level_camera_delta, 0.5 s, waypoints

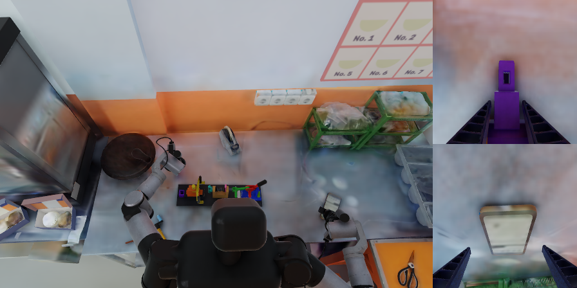R 608 1263 358, 25 88 40, -86 2 50, 91. L -230 1302 668, -7 87 48, 99 -1 15, 40. Camera 1320, 1 85 53, 100 -1 0

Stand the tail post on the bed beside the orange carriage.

R500500500500500500501 L499498502501500500460
